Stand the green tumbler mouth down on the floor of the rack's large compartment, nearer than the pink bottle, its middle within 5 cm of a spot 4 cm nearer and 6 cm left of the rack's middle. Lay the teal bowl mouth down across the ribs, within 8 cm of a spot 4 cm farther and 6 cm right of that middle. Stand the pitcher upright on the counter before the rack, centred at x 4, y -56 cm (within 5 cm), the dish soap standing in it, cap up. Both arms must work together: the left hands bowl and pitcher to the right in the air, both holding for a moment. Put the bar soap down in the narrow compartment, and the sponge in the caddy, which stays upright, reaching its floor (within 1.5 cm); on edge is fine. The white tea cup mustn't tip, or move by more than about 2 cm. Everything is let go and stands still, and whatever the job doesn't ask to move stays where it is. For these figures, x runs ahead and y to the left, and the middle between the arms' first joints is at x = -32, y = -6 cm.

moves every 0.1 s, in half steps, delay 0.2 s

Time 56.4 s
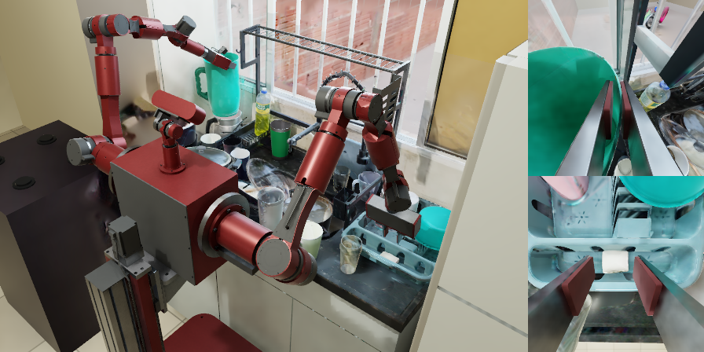C535 R598754530519595526578501438040e551617486 L460678710567553552559504419007e375609608

L466422430
L467434437
L464450447
L462456451
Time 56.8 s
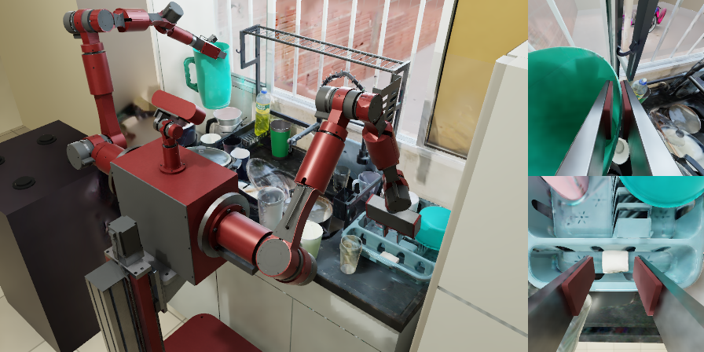C535 R598754530519595526578501438040e551617486 L452663696567553551558504419007e370601591

L465458454
L481476474
L495492494
hold
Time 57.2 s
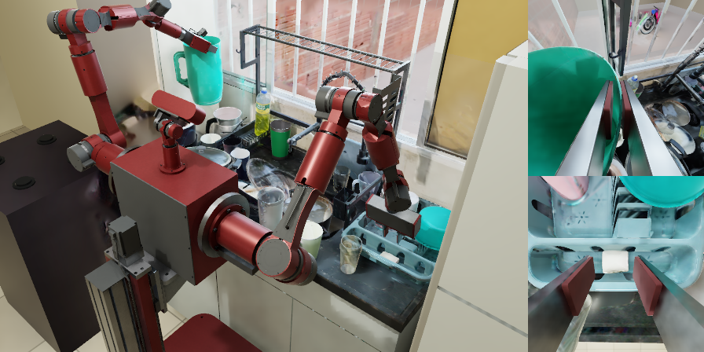C535 R598754530519595526578501438040e551617486 L446655687568553551558504419007e366598581

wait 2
L508504488500504503494e502500499
L535510454498518504494e493500498
L565514408499534506494e482500500
L584518362501550507494e470500498
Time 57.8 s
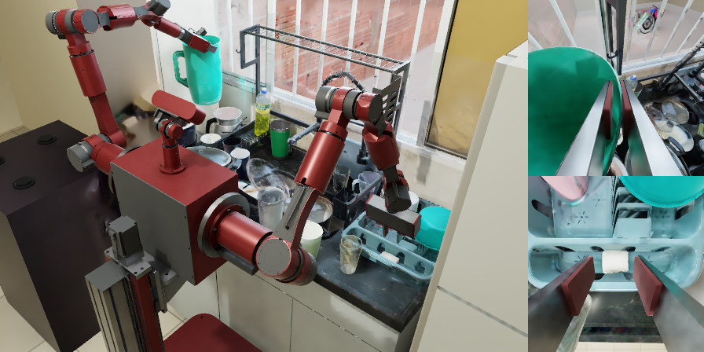C535 R598754530519595526578501438040e551617486 L449656683569554548554506416007e364598579

L588520320502562512494e463502499
L579518281504574512494e456502500
L556514255509582511494e452504501
L525512242512586508494e447506502
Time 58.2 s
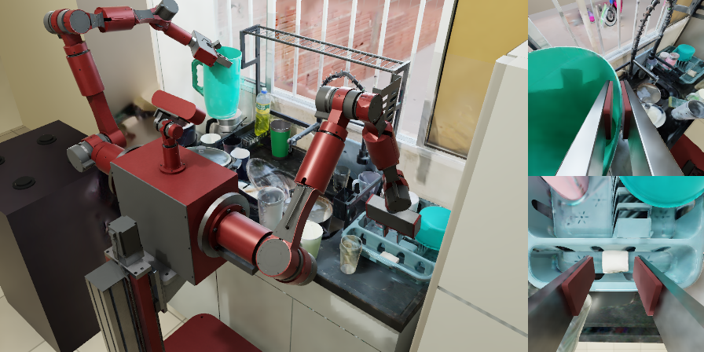C535 R598754530519595526578501438040e551617486 L467660645579560514510510401007e357599579

L491512239515588509494e446508503
L457512251519586508494e445510506
L427516275522584505494e445512506
L411520309521578504494e452512508
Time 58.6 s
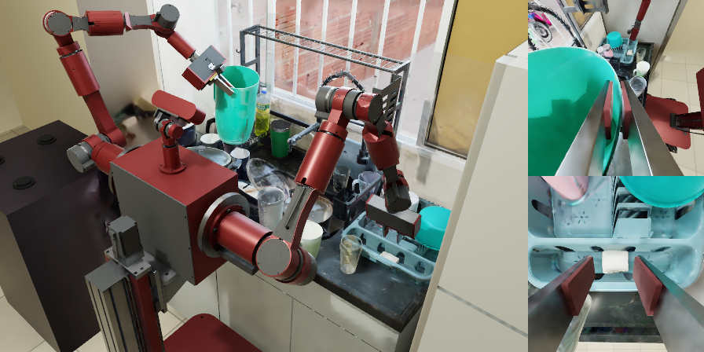C535 R598754530519595526578501438040e551617486 L466663590569566471447519417007e346600580

L405522345521568504494e458512509
L413520387518554503494e464510506
L432516424514540501494e474508506
L459510456507522499494e483506504
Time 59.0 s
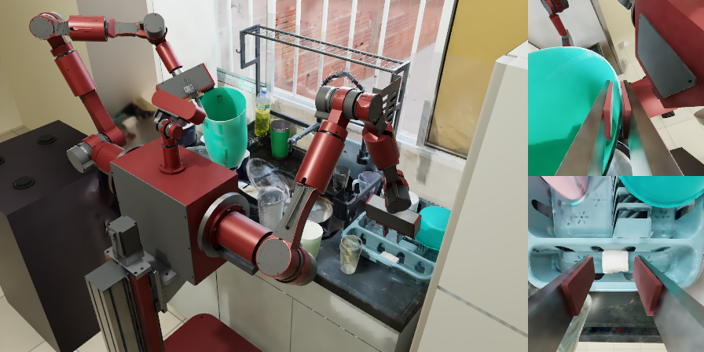C535 R598754530519595526578501438040e551617486 L447668555546574451413526458007e337603581

L486504486503508500494e493502501
hold
hold
hold
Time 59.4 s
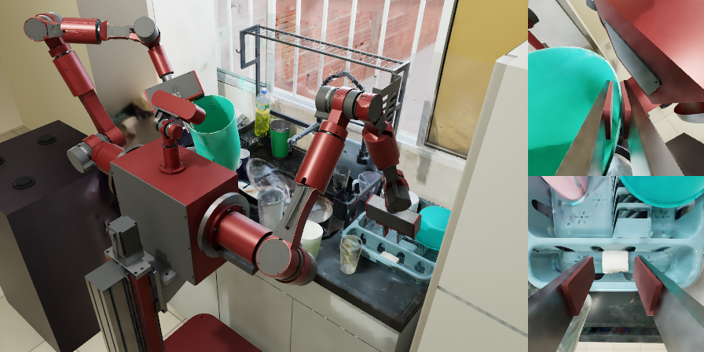C535 R598754530519595526578501438040e551617486 L441669550541576450409528468007e334604582

hold
R494488515503498500500e493496498
R476454556511490501500e474482490
R450406603521480501500e448466478
R419358638528470500500e422454465
R385318650531462500500e401448454
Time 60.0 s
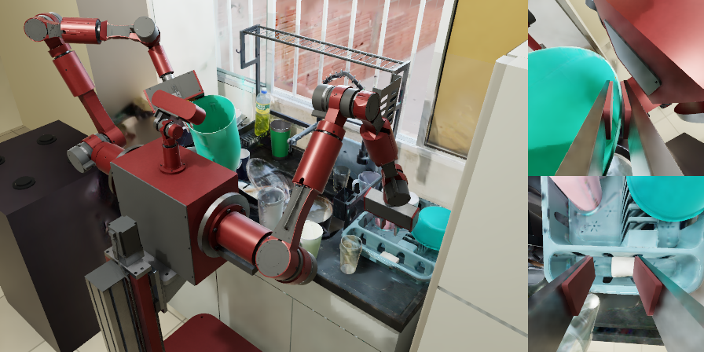C535 R593744541516592535582507444040e544613483 L441669550541576450409528468007e334604582

R346284646532454497500e381448442
R309268623529448494500e365454432
R277270584524444488500e354466426
R261286543517444483500e347480421
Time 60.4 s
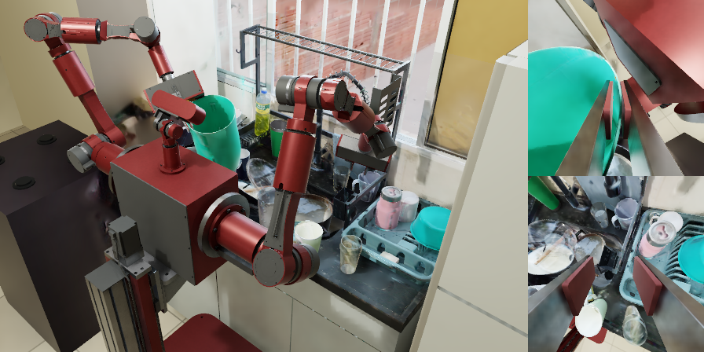C535 R561700572501582558596516476040e521604472 L441669550541576450409528468007e334604582

R252318503511446478500e349496422
R266360469505452475500e360510426
R288394449500458472500e370522433
R320434441496466473500e389530446
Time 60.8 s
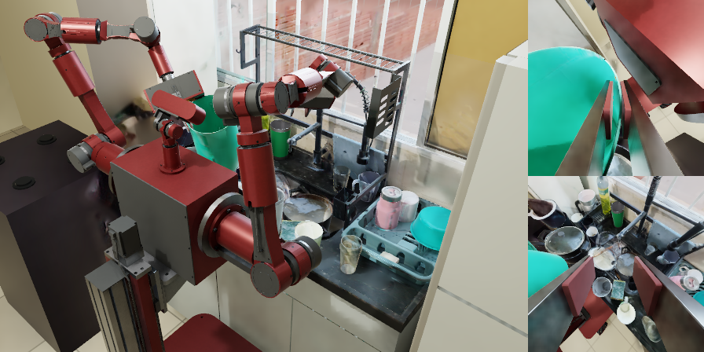C535 R509661574487577562599502517040e492602457 L441669550541576450409528468007e334604582

R353460440495474475500e408532457
R394480452495482481500e432528468
R444492473497492490500e463516484
R481496490e486506493
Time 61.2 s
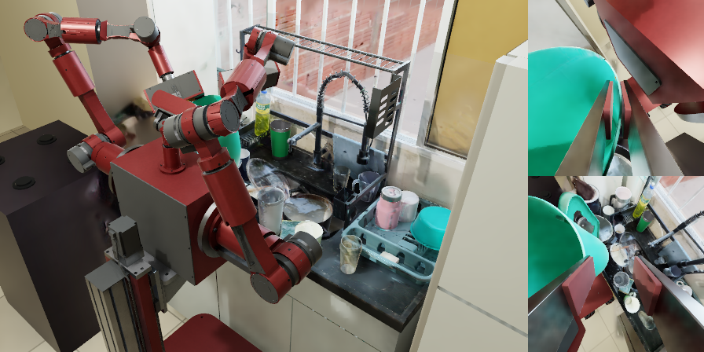C535 R476650562489581557592486537040e472607447 L441669550541576450409528468007e334604582

R496500498
hold
hold
hold
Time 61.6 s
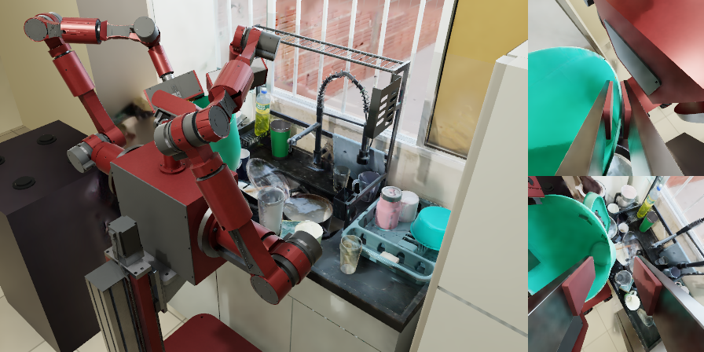C535 R474651561490582556591485538040e468609446 L441669550541576450409528468007e334604582

R493524516e493504511
R483574545502500499500e480512529
R484584547e478514533
R495544522e488508517
R499510506
hold
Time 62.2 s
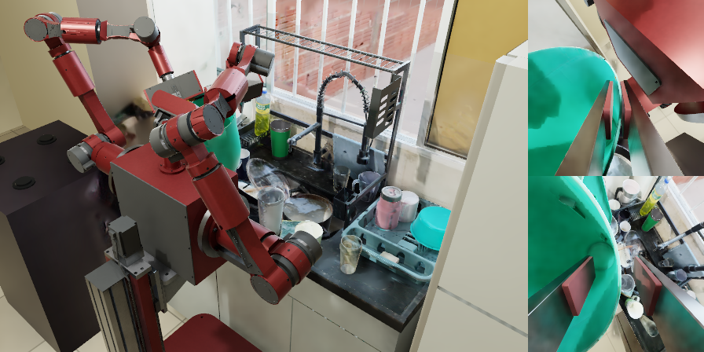C535 R471664568490582556591485538040e465611450 L441669550541576450409528468007e334604582

hold
hold
R500500500500500497461
R500500500502500499461
R500500500500500500485
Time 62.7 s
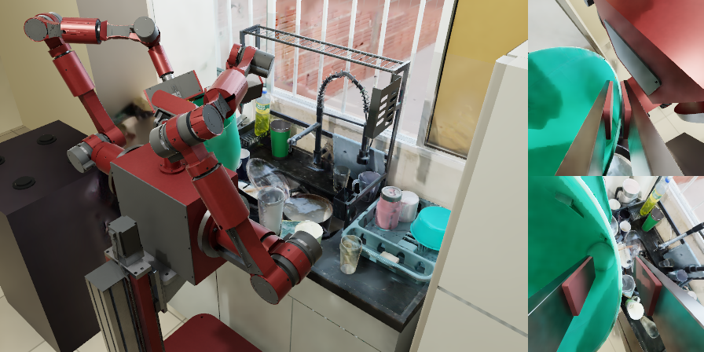C535 R471664568491582556591484538016e465611450 L441669550541576450409528468007e334604582

hold
hold
hold
hold
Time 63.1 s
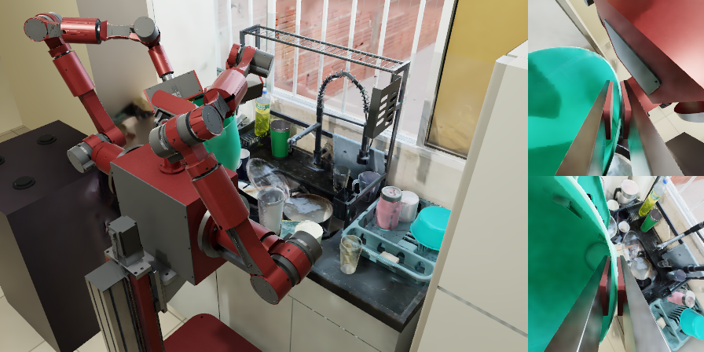C535 R472663568491582557591484538005e465611450 L441669550541576450409528468007e335604582

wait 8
L500500500500500500533
L500500500500500500533
L500500500500500500514
hold
hold
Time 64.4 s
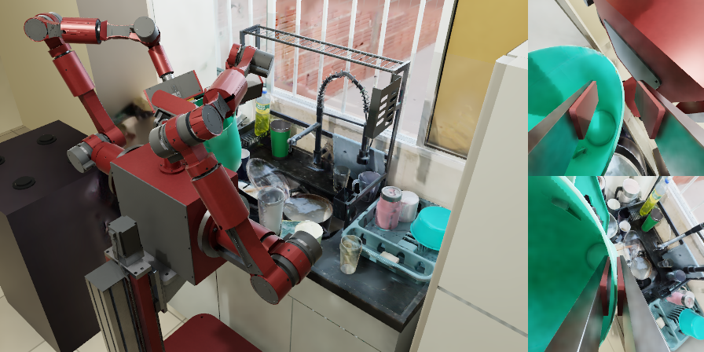C535 R471664568491582556591483539005e465611450 L441669550541576450409528468040e335604582

hold
L490456498500500500540
L479412494500500500540
L486444496500500500522e486500467
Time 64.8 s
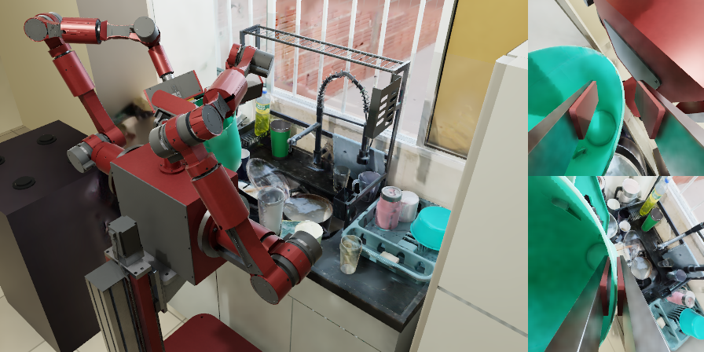C535 R471664568491582556591484538005e465611450 L441665550541576450409528468063e334604580

L497486500502500499506e495498475
hold
hold
hold
